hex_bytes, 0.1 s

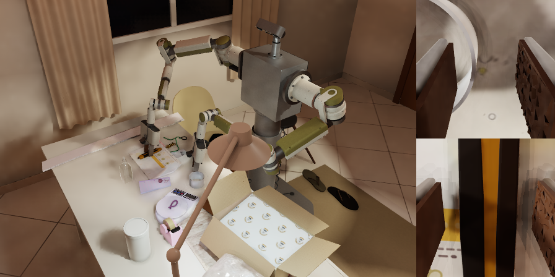R -332 1270 1720, -13 99 -11, -62 0 78, 42. L -65 1226 1533, -14 99 -1, -15 -1 99, 28. Camera 1292, 0 56 83, 100 0 0

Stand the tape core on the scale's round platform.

80080080080080080083A7F080384E800800800AB0
